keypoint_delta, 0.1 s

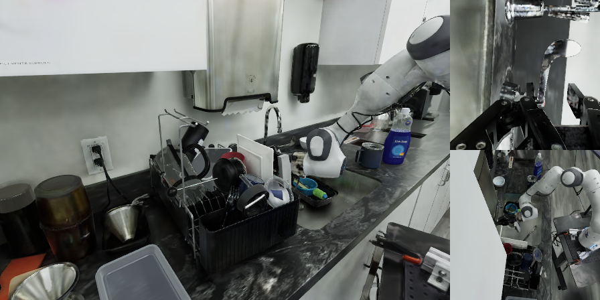R 138 398 943, -78 17 60, -14 -99 9, 41. Camera 622, 0 35 94, 100 1 0

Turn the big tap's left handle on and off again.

done
